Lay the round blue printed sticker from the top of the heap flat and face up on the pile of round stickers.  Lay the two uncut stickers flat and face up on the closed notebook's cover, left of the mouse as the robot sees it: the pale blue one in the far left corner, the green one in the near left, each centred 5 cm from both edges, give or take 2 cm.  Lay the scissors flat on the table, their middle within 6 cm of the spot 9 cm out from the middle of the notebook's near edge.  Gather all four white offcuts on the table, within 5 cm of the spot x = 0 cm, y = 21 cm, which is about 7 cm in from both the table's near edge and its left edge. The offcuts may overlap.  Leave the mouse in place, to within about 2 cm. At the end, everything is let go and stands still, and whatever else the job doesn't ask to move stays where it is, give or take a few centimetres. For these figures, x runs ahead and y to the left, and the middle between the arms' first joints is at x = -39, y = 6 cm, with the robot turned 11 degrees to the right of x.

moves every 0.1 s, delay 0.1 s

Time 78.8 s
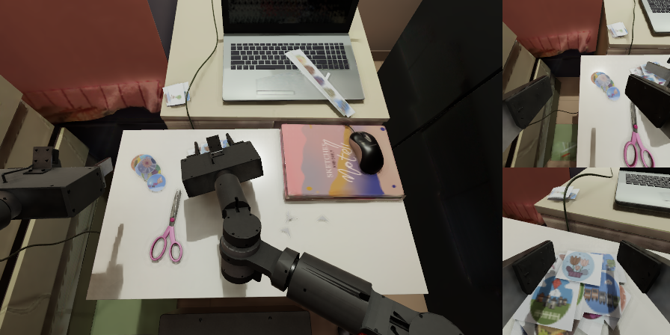C566 R477639333475555580595500531071e554590234 L422610304497574567600500504086e387606233

R498503499e499501499
R498503499e499502499
R498503499
R498502500
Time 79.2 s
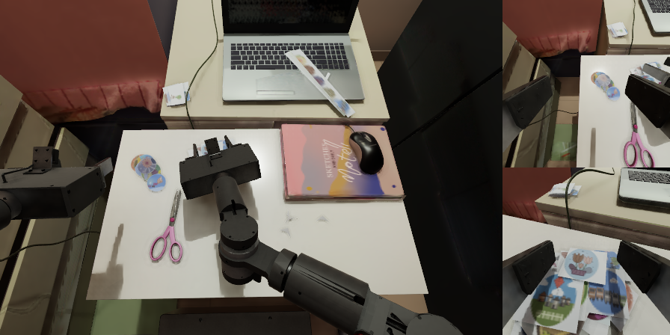C566 R476640332474555580595500531071e553589235 L422610304497574567600500504086e387606233

R498502500
Re501503499
R500501500e501506498
R500502500e501506498
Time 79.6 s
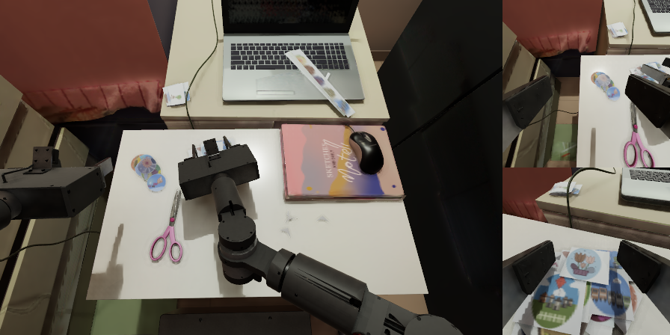C566 R476641332474555580595499531071e552587235 L422610304497574567600500504086e387606233

R500503500e501506498
R500503500e501506498
R500502500e501506498
R500502500e501506498
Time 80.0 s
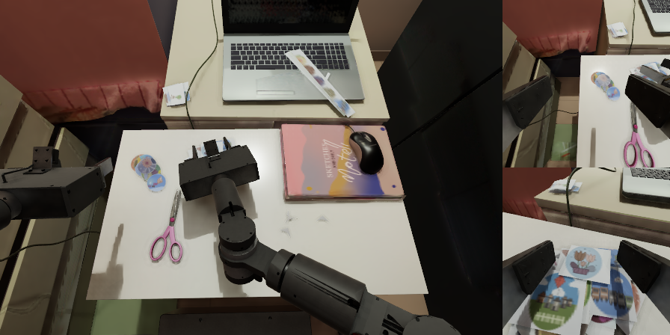C566 R476642332474555580595499531071e552587235 L422610304497574567600500504086e387606233

R500502500e501506498
R500502500e501506498
R500503500e501506498
R500503500e501506498
